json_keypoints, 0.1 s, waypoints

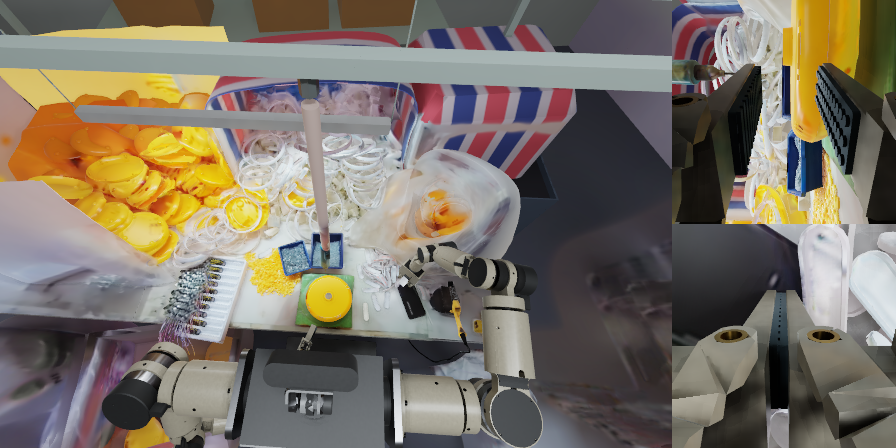R 418 -309 26, 0 0 -100, 67 75 0, 0. L 202 61 60, 94 -35 2, 1 -1 -100, 26. Camera 33 -43 1219, 48 3 -88, 6 -100 0
{"right": {"points": [418.1, -308.8, 146.0, 410.9, -316.1, 26.1, 424.2, -301.1, 26.0]}, "left": {"points": [90.1, 103.2, 57.9, 202.6, 60.4, 37.0, 202.0, 61.0, 82.6]}}

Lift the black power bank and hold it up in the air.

{"right": {"points": [419.2, -307.2, 145.1, 412.1, -314.4, 25.1, 425.4, -299.5, 25.1]}, "left": {"points": [90.4, 103.3, 56.5, 203.1, 60.6, 37.2, 202.0, 61.0, 81.8]}}
